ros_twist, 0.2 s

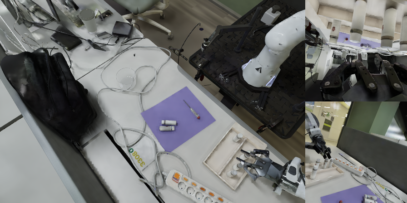R 433 207 110, 13 -89 -44, 96 22 -15, 36. Camera 835 95 983, -29 -35 -89, -75 66 -1

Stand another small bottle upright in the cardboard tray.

twist: {linear: {x: 0.064, y: -0.116, z: -0.004}, angular: {x: 0.04, y: 0.20, z: 0.19}}
gripper: {position: 0.036}
